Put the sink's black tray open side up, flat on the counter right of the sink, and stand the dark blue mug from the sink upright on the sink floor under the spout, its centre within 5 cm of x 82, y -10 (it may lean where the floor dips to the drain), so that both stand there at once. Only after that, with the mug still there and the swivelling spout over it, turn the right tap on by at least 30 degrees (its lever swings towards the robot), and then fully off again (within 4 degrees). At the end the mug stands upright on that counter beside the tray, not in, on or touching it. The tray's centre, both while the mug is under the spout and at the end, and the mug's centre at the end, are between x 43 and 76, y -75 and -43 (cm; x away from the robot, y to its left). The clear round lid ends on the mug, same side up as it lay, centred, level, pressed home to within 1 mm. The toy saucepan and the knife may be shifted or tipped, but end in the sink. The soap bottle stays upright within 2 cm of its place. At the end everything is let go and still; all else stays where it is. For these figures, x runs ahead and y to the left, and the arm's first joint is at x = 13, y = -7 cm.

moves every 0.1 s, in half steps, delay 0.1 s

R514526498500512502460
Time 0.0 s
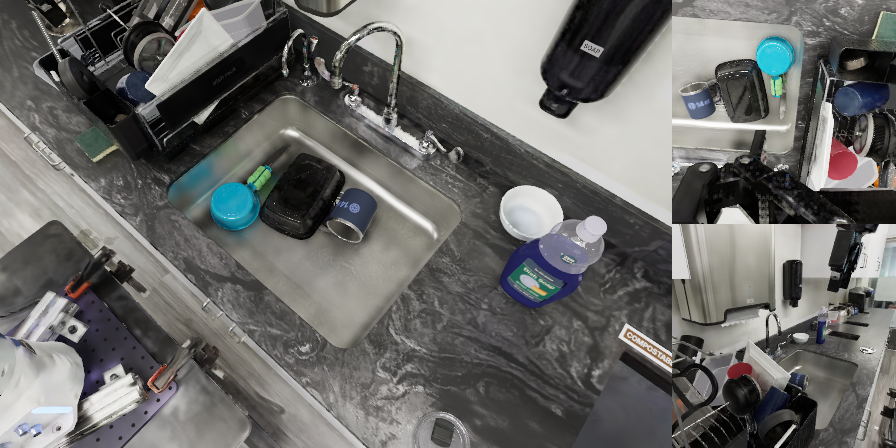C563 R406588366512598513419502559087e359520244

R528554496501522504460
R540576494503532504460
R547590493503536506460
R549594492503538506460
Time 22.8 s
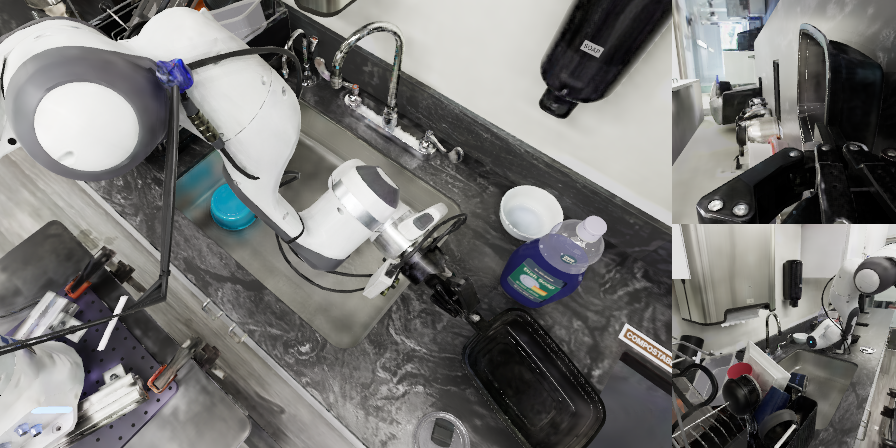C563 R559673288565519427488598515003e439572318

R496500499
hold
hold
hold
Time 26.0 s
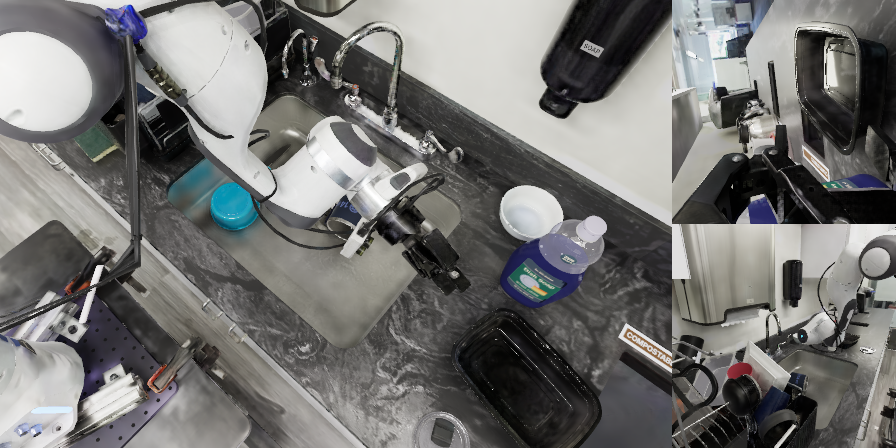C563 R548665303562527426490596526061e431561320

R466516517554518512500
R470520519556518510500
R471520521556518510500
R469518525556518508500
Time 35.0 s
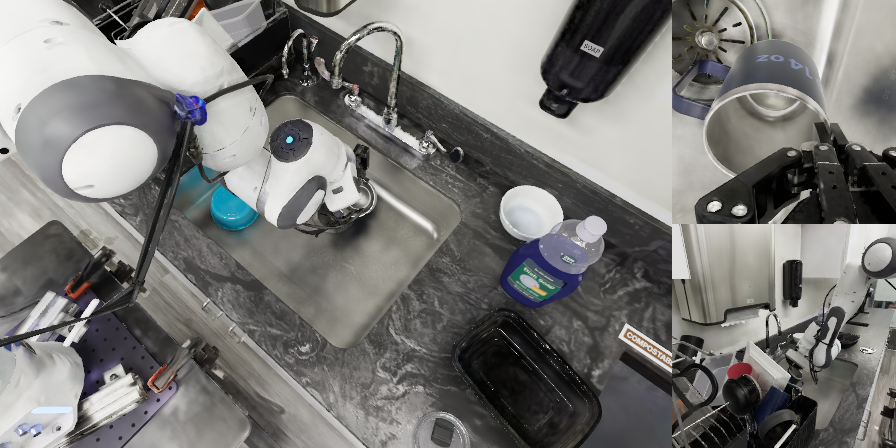C563 R513703379537585536540450577005e440566313

R502498498502500498494
hold
hold
hold
hold
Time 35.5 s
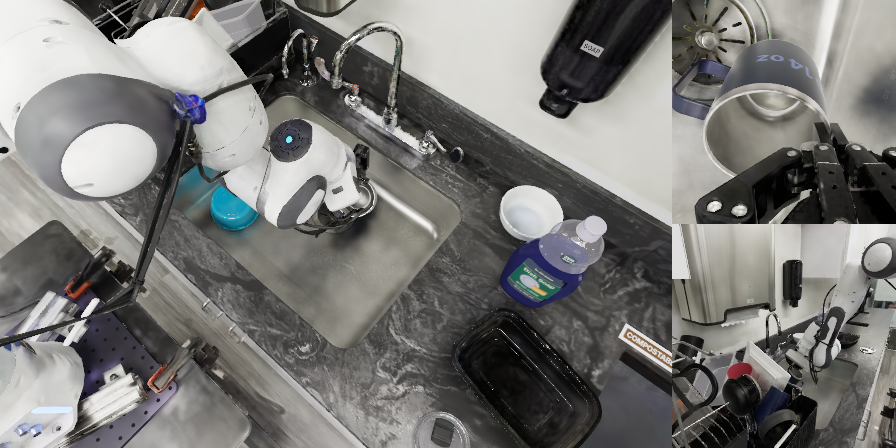C563 R513703379537585536540450577005e440566313

R502458500
R500418500
R498418502
R492428503
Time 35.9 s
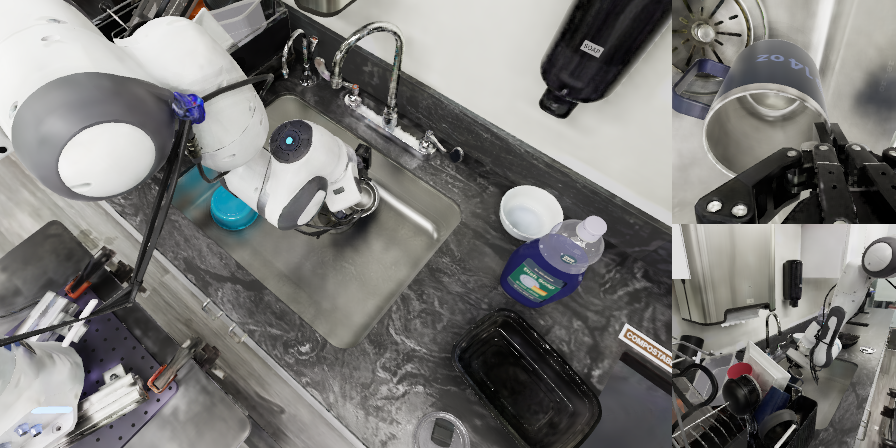C563 R515700379539584537539449576005e440565313

R486448498
R481468497497498507494
R481478497497498507494
R484478498497498507494
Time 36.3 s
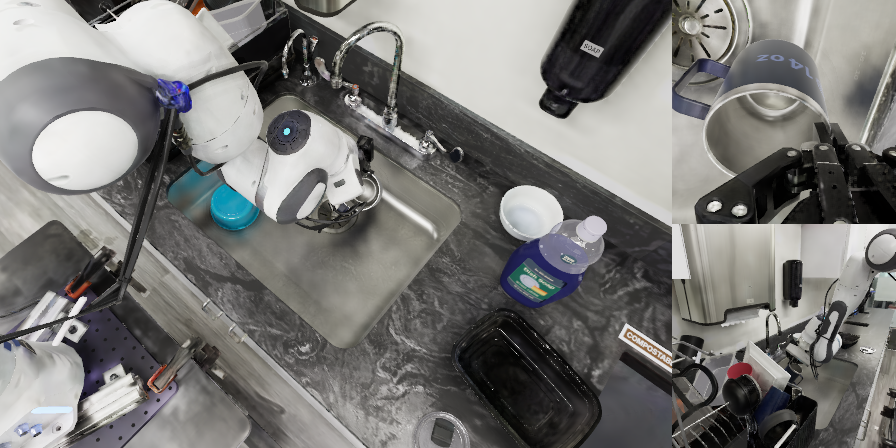C563 R515695379540584537539448576005e439561312

R488478500
R492480501
R496488499
hold
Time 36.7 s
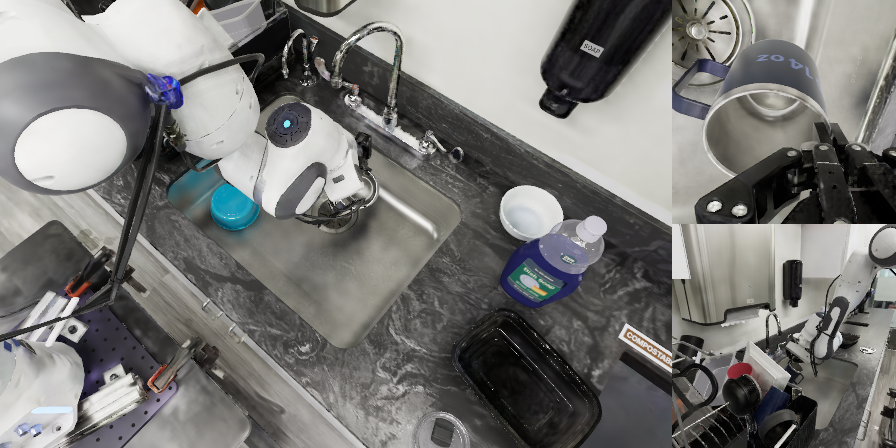C563 R514693379537585537539450577005e438558310

hold
R500506502
R503506504
R505504505
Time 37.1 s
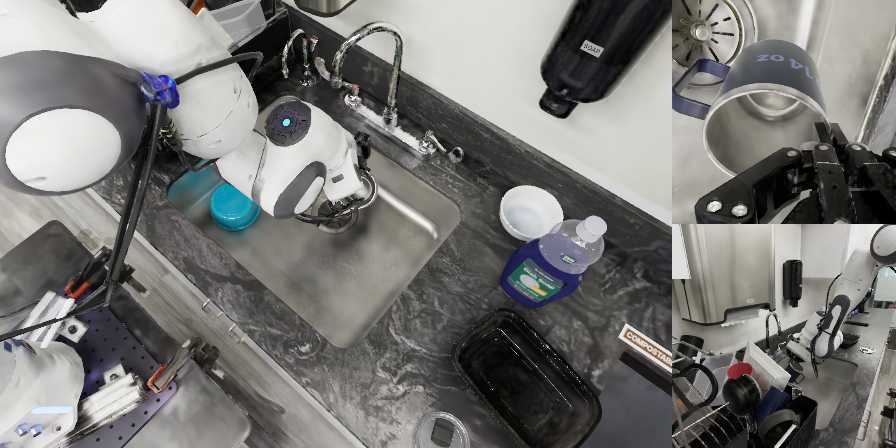C563 R513692379537586536540450577005e438557310

R505504503
R505504503
R505504503
R505504503
R505504503
R484510513491490495494
R463514524481478493494
R444520533470470490494
R433518537466466491494
R431514537464464489494
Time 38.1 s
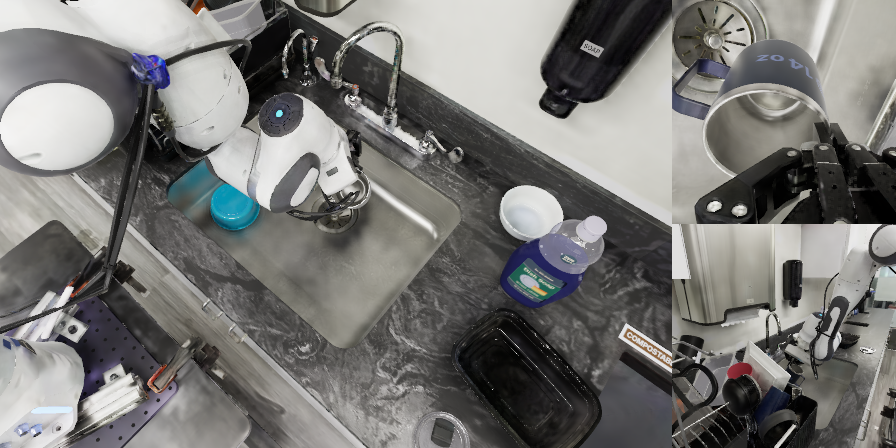C563 R509694381536587534533455583005e435557313

R434510532464462489494
R441506527464462487494
R443504525464462487494
R448506528464464487494
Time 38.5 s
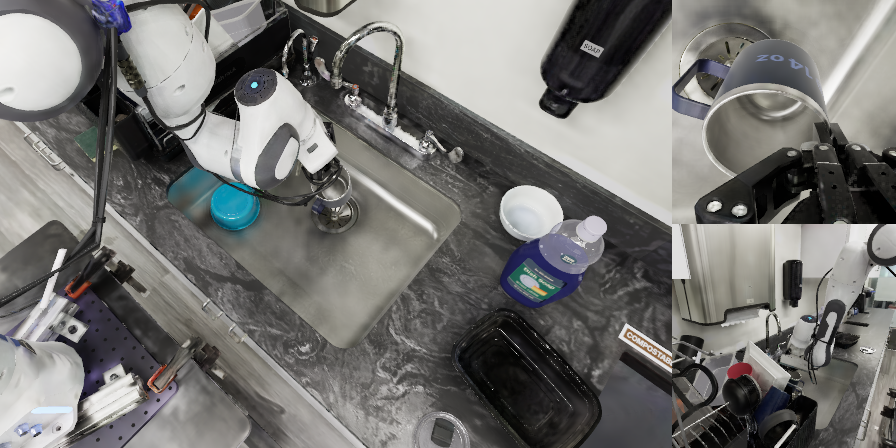C563 R496698387533591524513471595005e424557323

R449506534464464487494
R479512546472470490494
R508516551480478491494
R532520550487484492494
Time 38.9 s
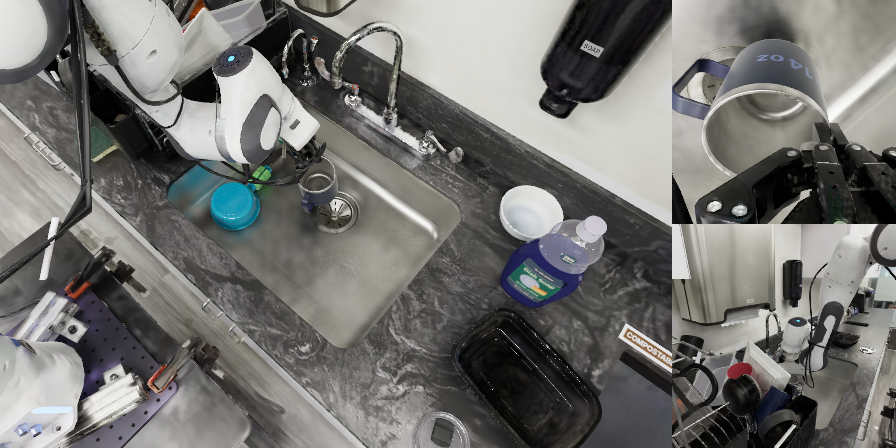C563 R487700393533593515498485599005e415558329

R538520539489488494494
R535526531493490495494
R528528526495492497494
R523528521498494498494
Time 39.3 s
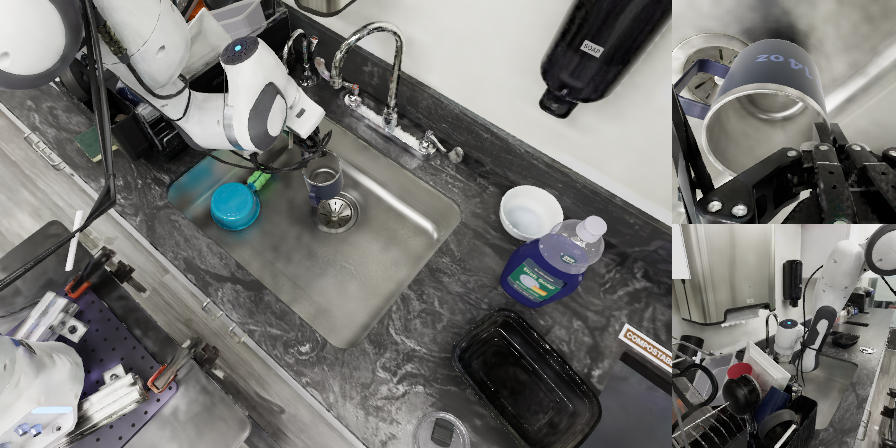C563 R489702398535593512494489599005e415562332

R519526519498494498494
R517522518
R515520518
R513518518
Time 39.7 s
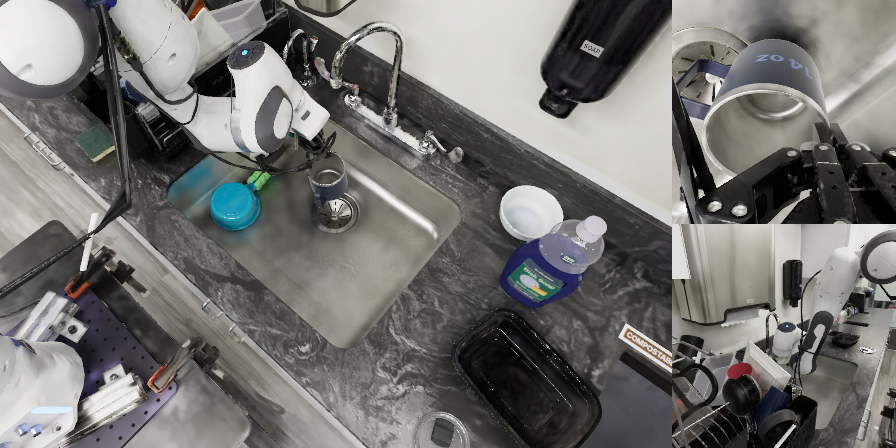C563 R492706399536593512493490599005e417566333

R513516516
R510512515
R508508511
R505506509
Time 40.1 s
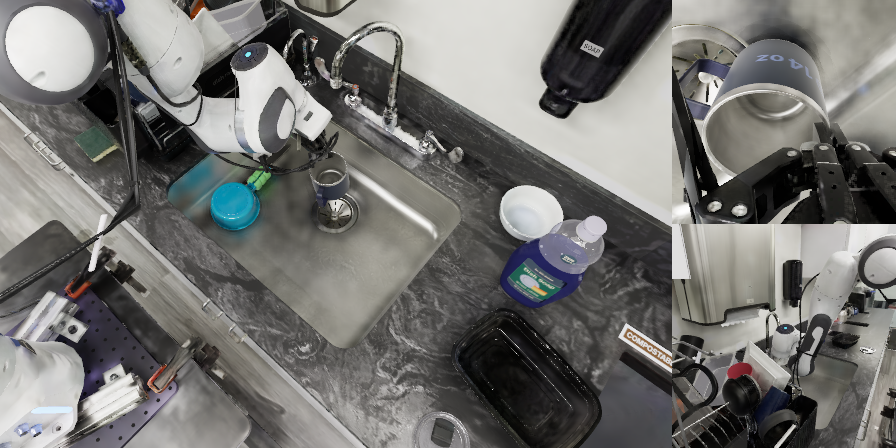C563 R493707401536593512493490599005e417568333

R503504508
R503504506
R503504506
R503504506
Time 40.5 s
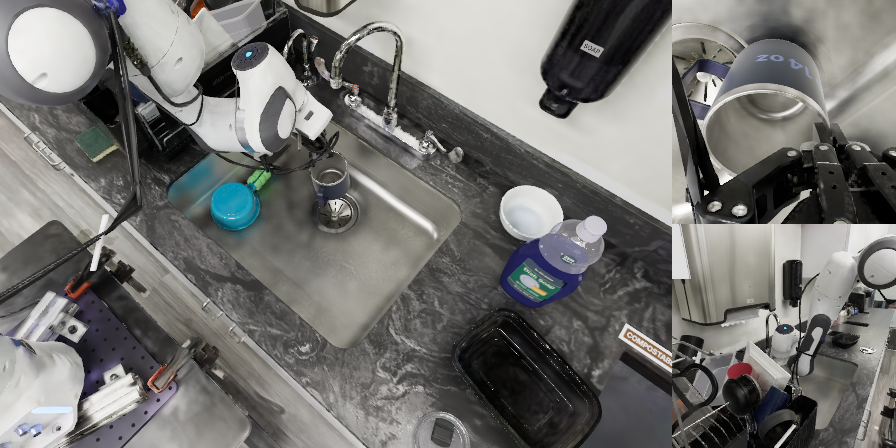C563 R493707401536593512492490599005e418569334

R503504504
R503504504
R502504502
hold
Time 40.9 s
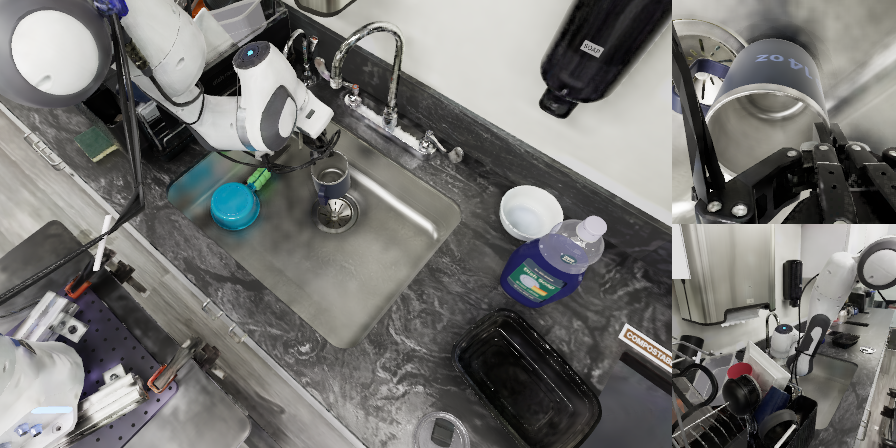C563 R493707402535593512490491599005e418569334

hold
hold
R500502500500502500524
R500502500500502500524
R500502500500502500523
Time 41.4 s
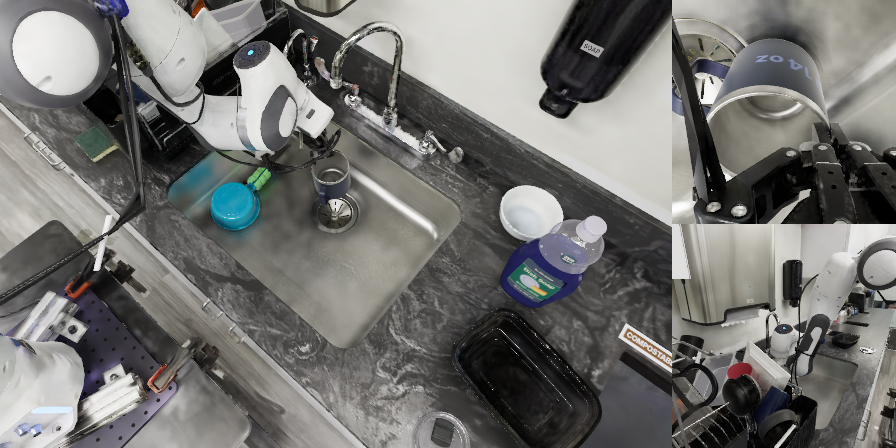C563 R494708402536593512490491599011e418569334

R498502498500502500513
R495500497
R495498497
R496498499
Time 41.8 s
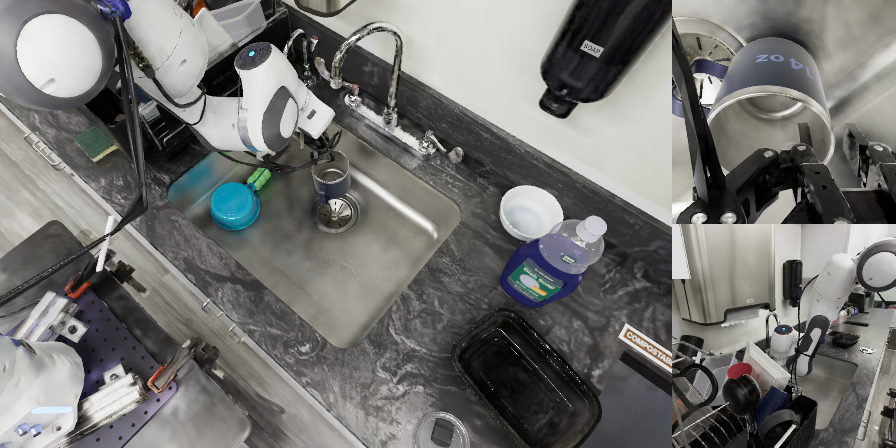C563 R494708402536593512490491599030e418570334

R496498499
R496498499
R496498499
R496498499
R495498497
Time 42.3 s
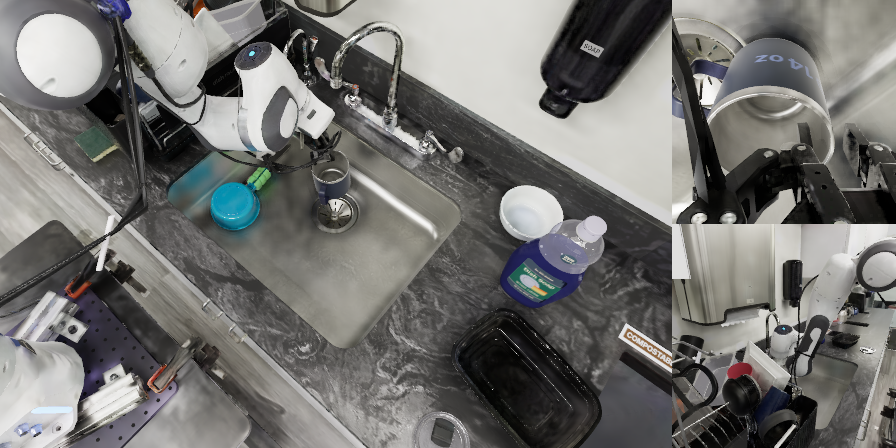C563 R494708402536593512491491599030e418570334

R489470494
R480444489
R462434465
R447432441
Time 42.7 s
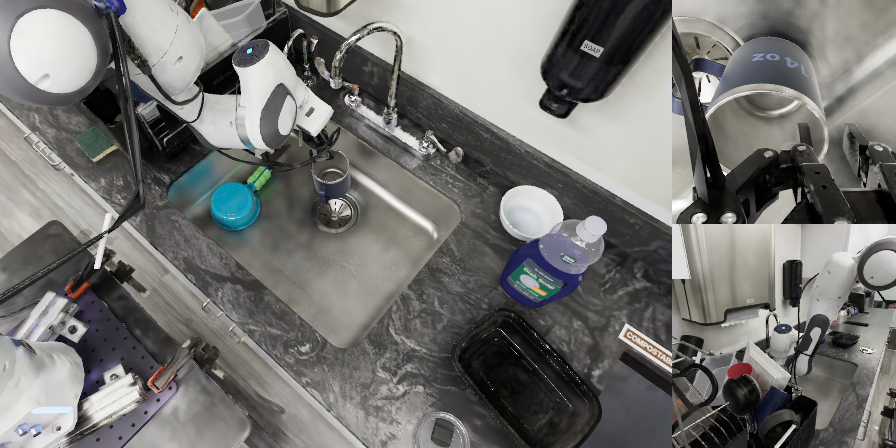C563 R493706403536592512490491599030e417568334

R433436421
R463440415507508507514
R495438416514514510514
R528436417518520513511
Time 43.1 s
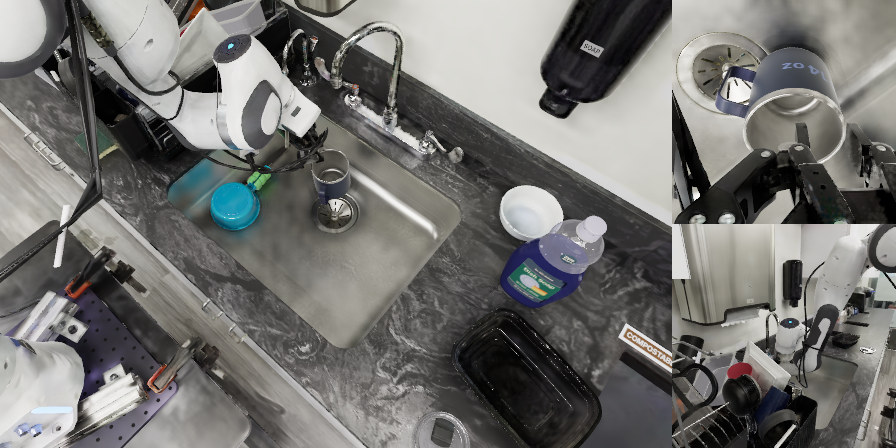C563 R488699395536593511493491599037e413559331

R549436426522524513500
R559436438524524514500
R559438449524522514500
R540450468518514511500
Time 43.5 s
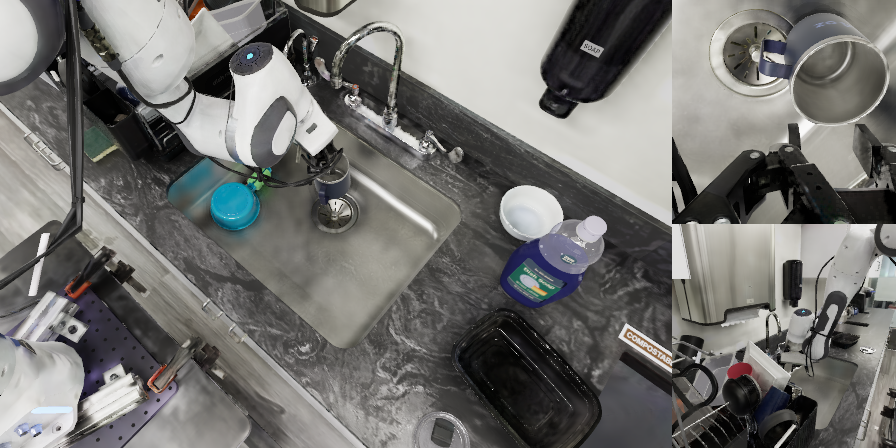C563 R497692383533593515508482598044e421552322

R542448473518512509500
R547448475520514509500
R557444473522518509500
R549452474515514506500e528478445
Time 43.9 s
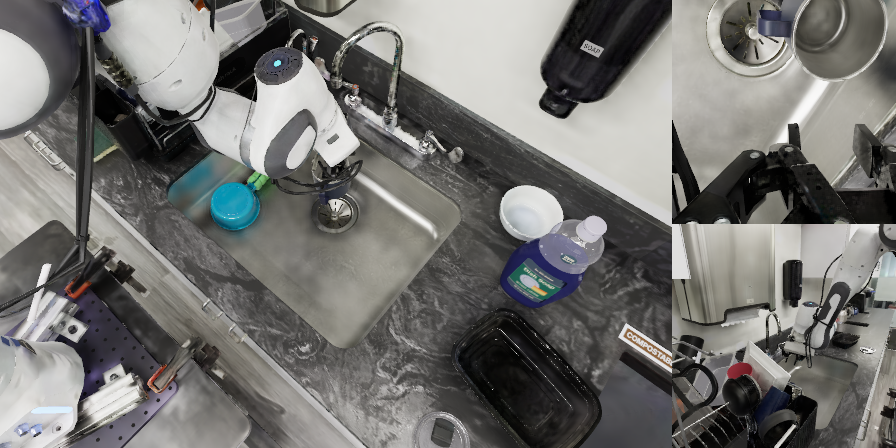C563 R505687379530593520519473594044e428548313

R557450477515516506500
R562448484517518506500
R573444489517520507500
R561452491513514506500
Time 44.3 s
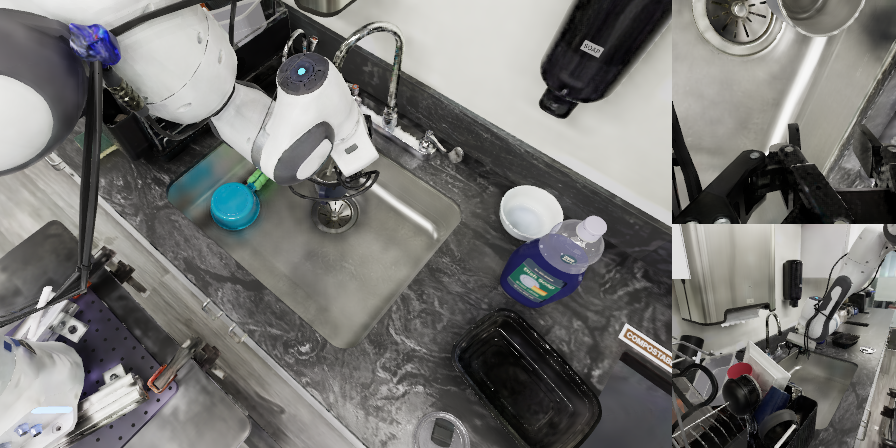C563 R514681375530592525531466589044e433547305

R568450492513516504500
R572448495513520506500
R581444498515522506500
R567452500511518506500
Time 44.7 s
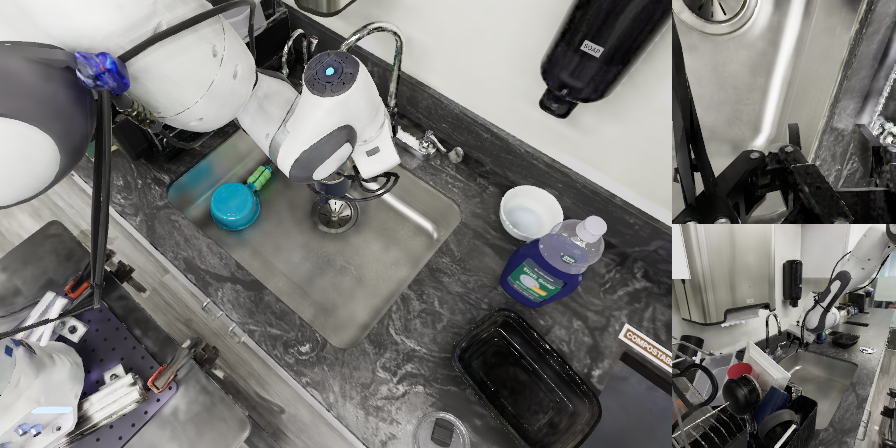C563 R524675373530591528541461583044e436547301

R571454501511520506500
R576454505511524508500
R586452509513528508500
R574462511511522506500
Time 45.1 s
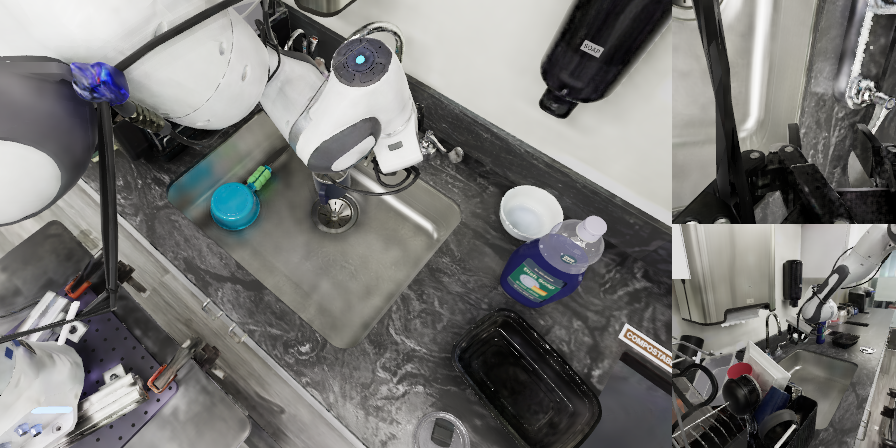C563 R533668372531591529550459576044e437547298

R579466514511524508500
R579470514509524509500
R581470516509524509500
R577470515509522509500
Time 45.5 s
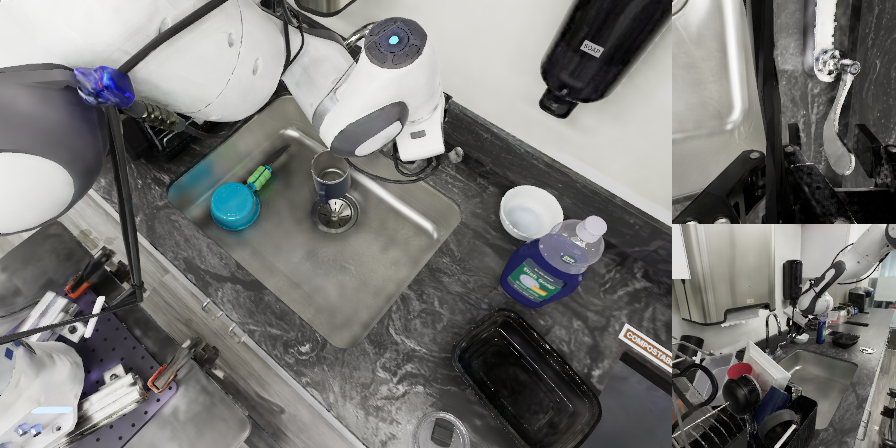C563 R542662374531591530560458568044e439549298

R564480510507518507500
R558494507505516505500
R551506504505514505500
R549512503505514503500
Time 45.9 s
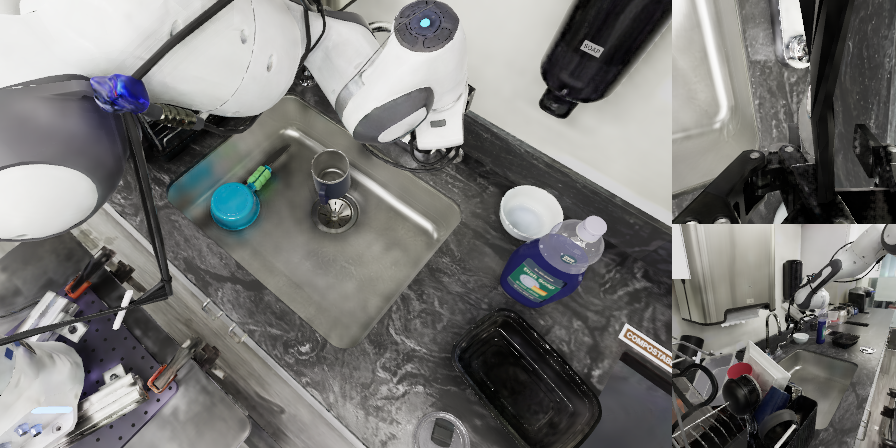C563 R549659376530591530567458562044e441552299

R545512503503512504500
R543510502503512504500
R541508502502510502500
R539506502502510502500
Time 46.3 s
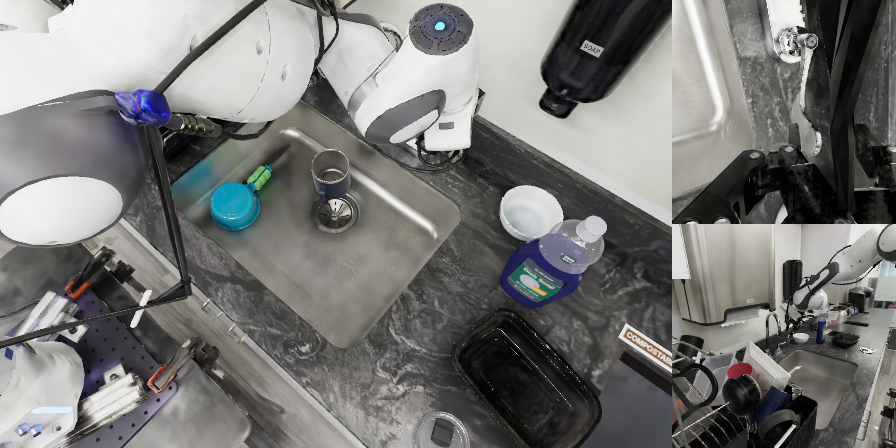C563 R553661376529591530570459558044e443556300

R537506502502510502500
R531504501502508502500
R524502500502506500500
R520502499
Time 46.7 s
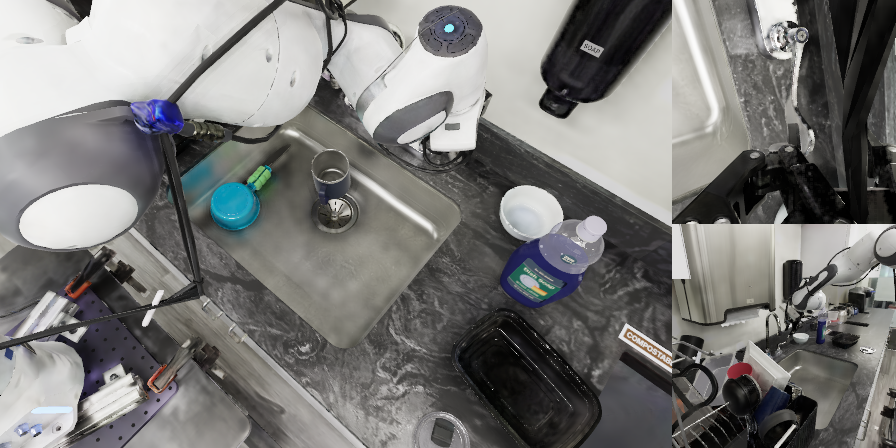C563 R555661377529591530572459556044e445559300

R518500499
R518498499
R518498497
R514500498
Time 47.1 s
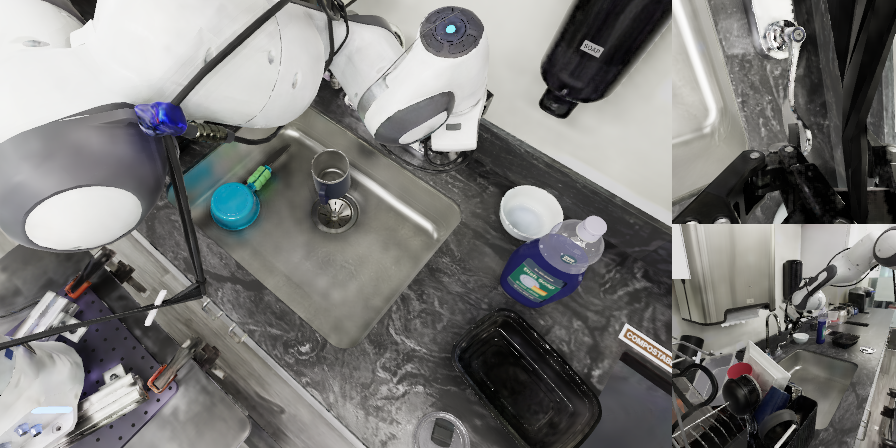C563 R556661377530591530572458555044e445559301

R510502497
R504502499
hold
hold
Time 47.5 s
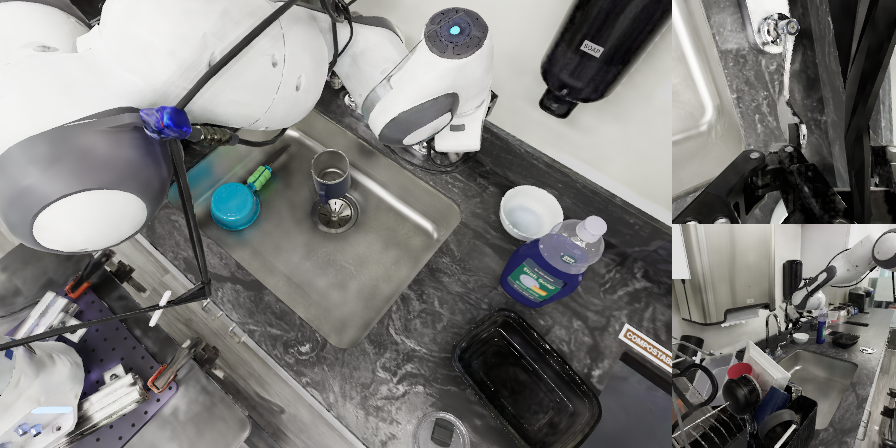C563 R558662376530591530573458554044e445561301

hold
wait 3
R500526498
R500554500
R502578500
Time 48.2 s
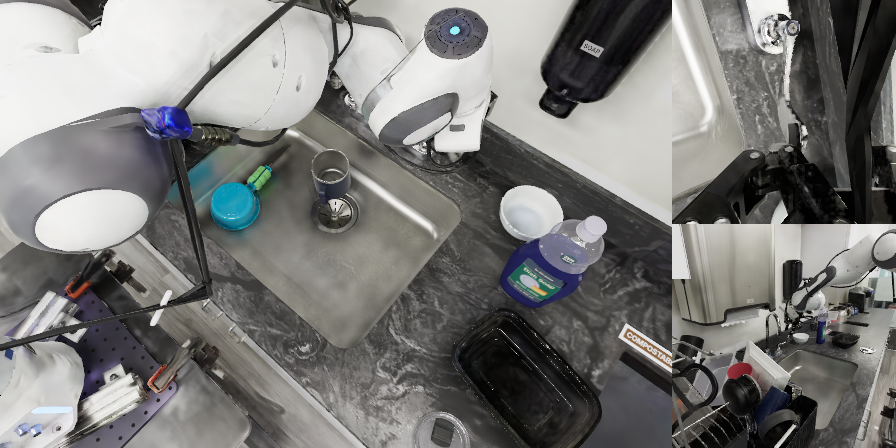C563 R557663376530591529573459554044e446562301

R505592503
R511566506
R513538508
R500510498503502495500
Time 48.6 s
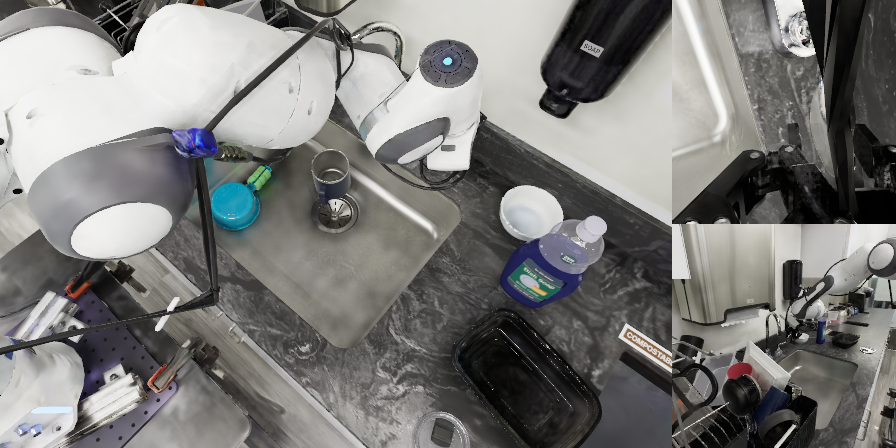C563 R556675376528592528575461554044e448567302

R484494486506506497500
R464490479506512499500
R445492472507518503500
R435490471507520505500
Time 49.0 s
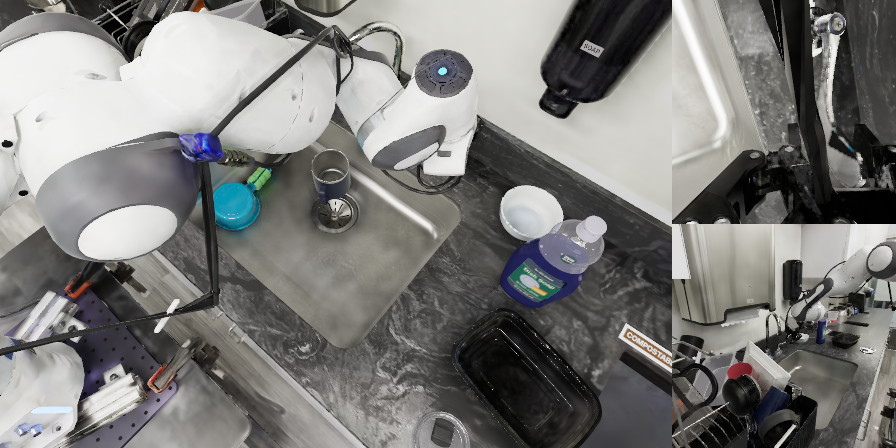C563 R556677376529591530576459550044e448567302

R431486472507520505500
R431486474505518505500
R442486478503512504500
R448488480503510504500
